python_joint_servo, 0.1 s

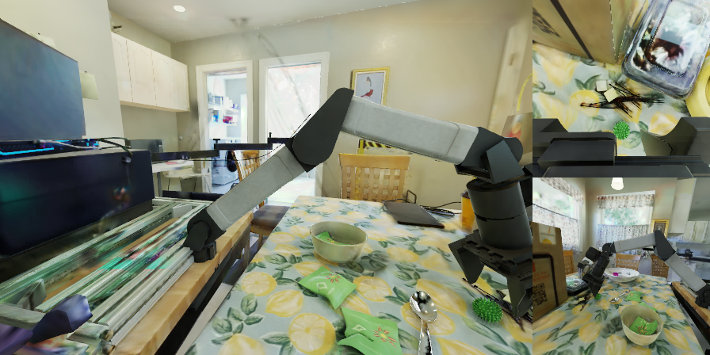R joints 0 141 125 -49 -4 -11, 538 3 52, 41 8 -91, 20 -98 1, 73. Camera 216 -388 316, -18 96 -19, 98 19 0
arm.servo_j([-0.005, 2.454, 2.177, -0.864, -0.078, -0.186])
arm.gripper.move(0.073)

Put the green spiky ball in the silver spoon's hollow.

arm.servo_j([-0.004, 2.511, 2.166, -0.846, -0.063, -0.173])
arm.gripper.move(0.074)
